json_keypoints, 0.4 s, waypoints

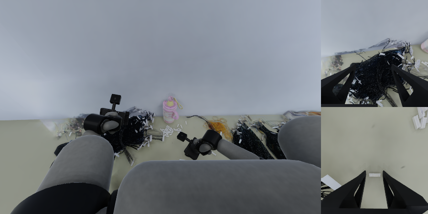R 328 -108 20, 15 20 -97, 78 -63 -1, 42. L 462 290 200, 74 12 -66, -3 -98 -21, 89. Base. Camera 63 62 678, 69 -1 -72, -1 -100 0
{"right": {"points": [310.2, -131.3, 136.7, 304.2, -88.2, 20.7, 352.3, -127.0, 20.2]}, "left": {"points": [373.1, 276.2, 280.1, 460.1, 237.1, 189.2, 463.3, 343.5, 211.7]}, "base": [0.0, 0.0, 0.000]}

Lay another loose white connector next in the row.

{"right": {"points": [325.1, -133.5, 181.3, 325.6, -92.3, 65.7, 363.6, -126.9, 64.9]}, "left": {"points": [373.0, 276.2, 280.1, 460.1, 237.2, 189.3, 463.3, 343.6, 211.8]}}
